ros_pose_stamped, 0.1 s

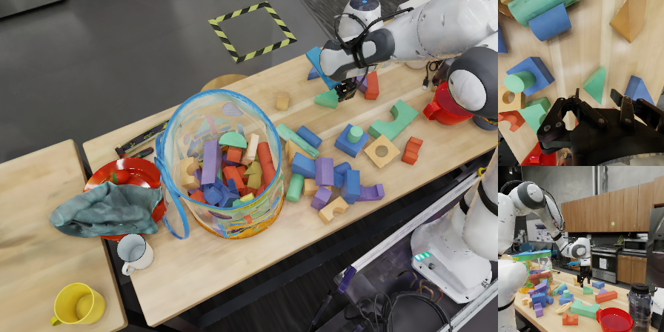R 533 -78 63, 0 0 -100, 98 -20 0, 74. Camera 83 585 1030, 36 -26 -89, -59 -81 0
pose: {position: {x: 0.5327, y: -0.0784, z: 0.0627}, orientation: {x: 0.775, y: 0.633, z: 0.000, w: 0.000}}
gripper: {position: 0.0741}

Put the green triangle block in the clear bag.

pose: {position: {x: 0.5341, y: -0.0791, z: 0.0604}, orientation: {x: 0.774, y: 0.633, z: -0.001, w: 0.000}}
